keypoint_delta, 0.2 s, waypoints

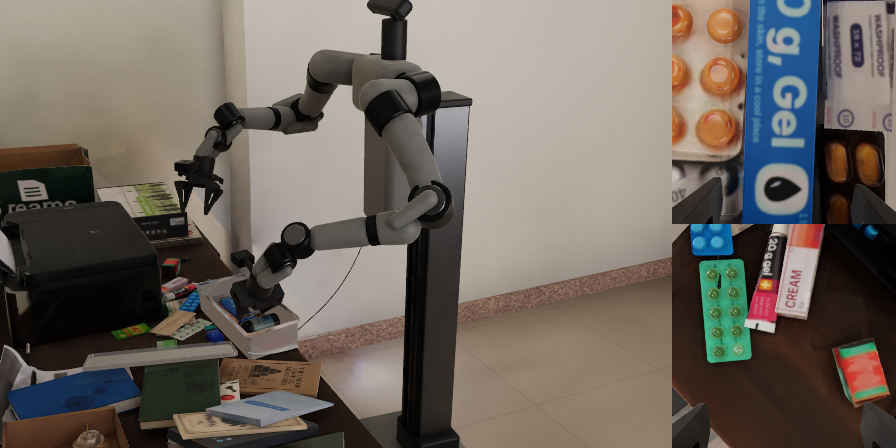R -358 647 1884, -16 87 -47, -95 0 32, 63. L -193 796 1602, -27 85 46, 85 -2 53, 53. Base. Camera 832, 0 34 94, 100 0 0

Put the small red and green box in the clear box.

R500500500504500499496500502 L498504502496501497504501502 B500500500
